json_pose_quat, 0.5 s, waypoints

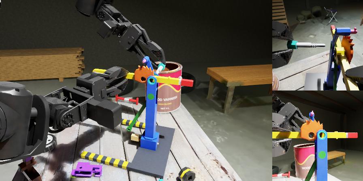R 492 -22 256, 70 72 0, -1 1 -100, 16. L 624 55 261, 64 -44 -63, -55 30 -78, 21. Camera 424 -588 467, 16 90 -41, 99 -17 0
{"right": {"position": [0.492, -0.022, 0.256], "rotation": [0.657, -0.653, 0.269, -0.263], "gripper": 0.016}, "left": {"position": [0.624, 0.055, 0.261], "rotation": [0.190, -0.444, 0.785, -0.388], "gripper": 0.021}}

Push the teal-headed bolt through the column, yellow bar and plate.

{"right": {"position": [0.496, -0.024, 0.256], "rotation": [0.657, -0.652, 0.270, -0.263], "gripper": 0.000}, "left": {"position": [0.624, 0.055, 0.262], "gripper": 0.000}}
